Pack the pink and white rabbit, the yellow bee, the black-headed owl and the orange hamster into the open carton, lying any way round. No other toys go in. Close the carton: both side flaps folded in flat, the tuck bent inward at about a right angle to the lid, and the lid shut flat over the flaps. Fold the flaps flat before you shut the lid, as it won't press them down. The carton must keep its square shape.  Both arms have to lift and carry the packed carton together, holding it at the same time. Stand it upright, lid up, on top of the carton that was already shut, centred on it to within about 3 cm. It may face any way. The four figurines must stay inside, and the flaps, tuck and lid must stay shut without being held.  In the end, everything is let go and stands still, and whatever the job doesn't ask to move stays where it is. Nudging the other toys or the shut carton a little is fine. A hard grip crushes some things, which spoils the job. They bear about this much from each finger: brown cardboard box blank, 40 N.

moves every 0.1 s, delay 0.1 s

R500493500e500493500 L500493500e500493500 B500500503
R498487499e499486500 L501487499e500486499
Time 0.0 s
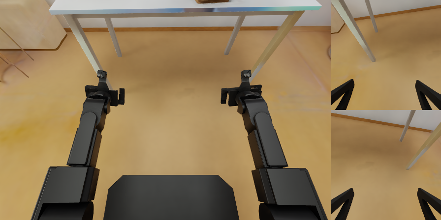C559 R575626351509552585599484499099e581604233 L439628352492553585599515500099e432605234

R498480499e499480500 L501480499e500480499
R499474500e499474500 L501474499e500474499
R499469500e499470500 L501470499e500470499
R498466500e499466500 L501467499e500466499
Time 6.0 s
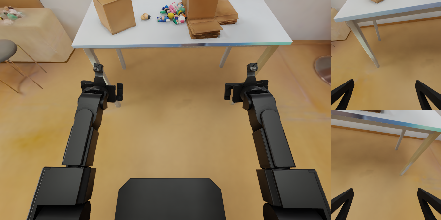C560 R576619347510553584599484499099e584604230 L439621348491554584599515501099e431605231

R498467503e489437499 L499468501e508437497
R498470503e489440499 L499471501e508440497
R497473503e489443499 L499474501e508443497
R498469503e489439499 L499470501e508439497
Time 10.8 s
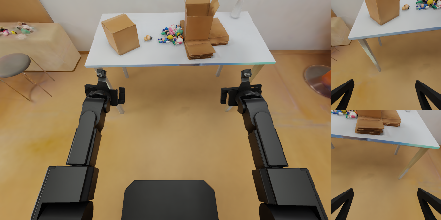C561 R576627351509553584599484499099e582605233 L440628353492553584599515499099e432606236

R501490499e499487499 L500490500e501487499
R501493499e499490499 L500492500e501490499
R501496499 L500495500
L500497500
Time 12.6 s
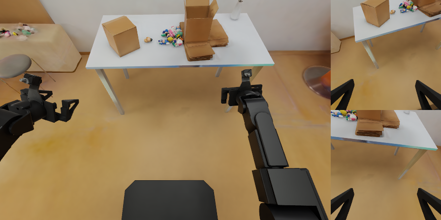C560 R575628351510553585599484499099e581606233 L412605325522556580594509467099e379567214

L524467470493518499500e470429508
L525474474493516500500e479439511
L520482479494512500500e486454511
L515488487496508500500e493471508
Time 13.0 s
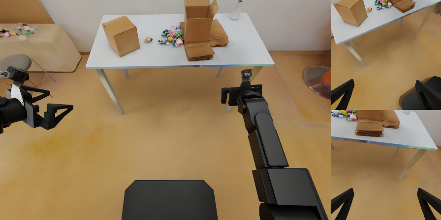C560 R575628351510553585599484499099e581606233 L420594314540563567585502447099e367542216

L507494494498504500500e497486504
L503496498
L501497499
L501498499
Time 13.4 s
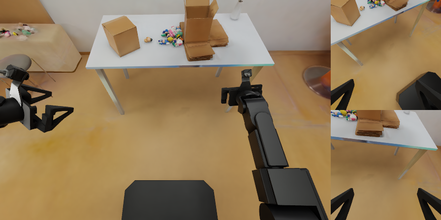C560 R575628351510553585599484499099e581606233 L423592312543565563583500444099e366537217

L501497500
L501497500
L501498500
hold
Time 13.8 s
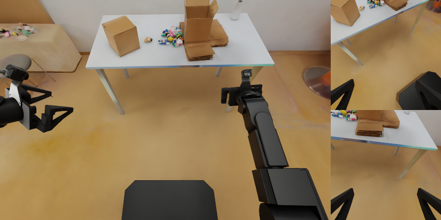C560 R575628351510553585599484499099e581606233 L423592312543565563582500443099e366537217

hold
R498498501e500499502
R493493504e501499505
R484486507501499499500e503497510
R473475511502498498500e506496517
R464465515504497498500e508494525
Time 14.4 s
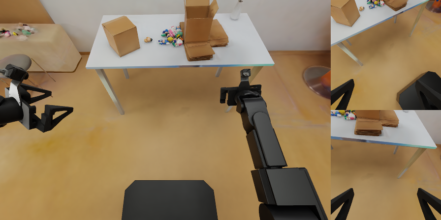C560 R573627350512554583599484497099e581606234 L423592312543565563582500443099e366536217

R460457516505497498500e510492529
R457458510504497498500e511490531
R450459504503495500500e511488532
R446461497502494501500e510487533
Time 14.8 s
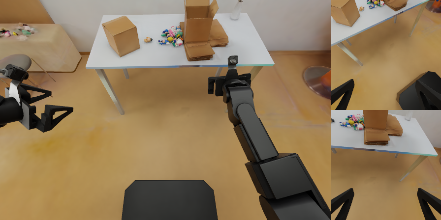C560 R558614354512552585598483496099e583603244 L423592312543565563582500443099e366536217

R447464490502495501500e510485535
R447470483501494502500e510483535
R449477476498493503500e509482533
R454484470496492504500e508482531
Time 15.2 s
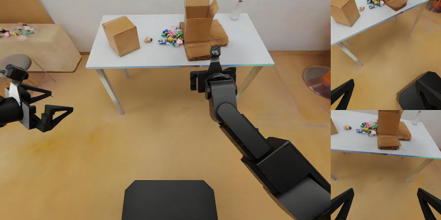C560 R538604348508553584599486500099e586599256 L423592312543565563582500443099e366536217

R459489465495492504500e508482530
R466496462494493503500e507481528
R471500461493493503500e506482526
R478504461492493502500e506483523
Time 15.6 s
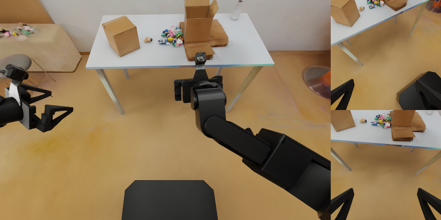C560 R523602334498561579600495506099e587593267 L423592312543565563582500443099e366536217

R485506463492493502500e506484519
R491507468492494501500e506485516
R495507473493495500500e505487513
R498505480495496500500e504490510
